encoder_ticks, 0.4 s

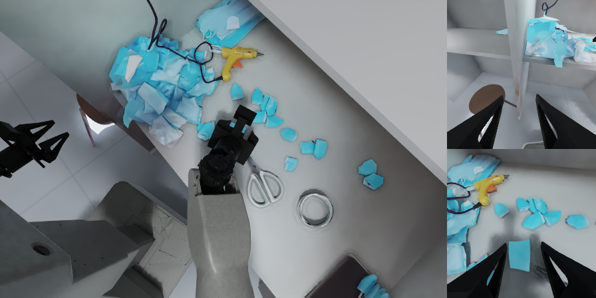R joints -2 -41 36 111 -61 -27 -39, 529 -165 34, 75 13 -65, 10 -99 -7, 61. L joints -56 34 -10 -122 19 -12 -22, 254 252 19, 94 -7 -33, -7 -100 0, 58. Torso joints -310. Base. Camera 326 -248 651, 21 14 -97, 56 -83 0
2028,1584,2459,3311,1359,1742,1605,61,1409,2434,1935,660,2265,1913,1802,58,-310,0,0,2048

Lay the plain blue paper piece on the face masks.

2023,1595,2467,3292,1359,1742,1605,63,1409,2434,1935,660,2265,1913,1802,58,-310,0,0,2048
